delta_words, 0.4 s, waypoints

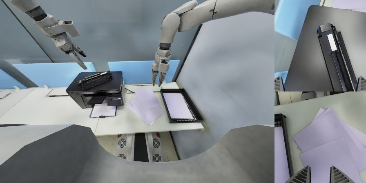R 144 378 425, 0 100 -7, -99 1 14, 31. L -361 247 513, 15 94 31, 34 25 -91, 119. Base. Head 0 47. Camera 678, 0 73 68, 100 0 0

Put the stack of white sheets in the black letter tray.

R tipaway 0 open 2 L right 0 close 1 B518503499
